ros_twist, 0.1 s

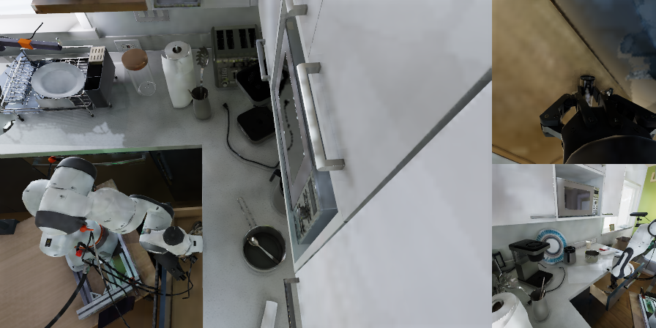R 300 -243 -139, 0 1 -100, -31 95 1, 33. Camera 358 -620 1315, 25 39 -89, 85 -52 1

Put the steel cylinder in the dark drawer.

twist: {linear: {x: -0.006, y: -0.001, z: -0.012}, angular: {x: 0.00, y: 0.00, z: 0.00}}
gripper: {position: 0.000}
